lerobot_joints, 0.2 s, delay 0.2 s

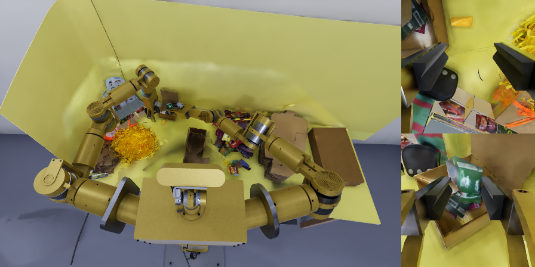R joints -24 107 38 -5 68 18 -30, 646 175 63, 56 61 -56, 74 -67 0, 37. L joints 0 79 -1 -41 -88 92 60, 564 257 77, 0 0 -100, -96 28 0, 57. Camera -174 -20 1198, 49 0 -87, 2 -100 1
{"right_j1.pos": -24.0, "right_j2.pos": 106.8, "right_j3.pos": 37.9, "right_j4.pos": -5.4, "right_j5.pos": 68.5, "right_j6.pos": 18.1, "right_j7.pos": -30.1, "right_grip.pos": 41, "left_j1.pos": -0.2, "left_j2.pos": 79.4, "left_j3.pos": -1.4, "left_j4.pos": -41.4, "left_j5.pos": -88.2, "left_j6.pos": 91.8, "left_j7.pos": 60.2, "left_grip.pos": 62}

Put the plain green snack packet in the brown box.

{"right_j1.pos": -30.0, "right_j2.pos": 107.9, "right_j3.pos": 86.9, "right_j4.pos": -0.9, "right_j5.pos": 41.0, "right_j6.pos": 12.8, "right_j7.pos": -51.3, "right_grip.pos": 30, "left_j1.pos": -0.2, "left_j2.pos": 79.4, "left_j3.pos": -1.4, "left_j4.pos": -41.4, "left_j5.pos": -88.2, "left_j6.pos": 91.8, "left_j7.pos": 60.2, "left_grip.pos": 61}
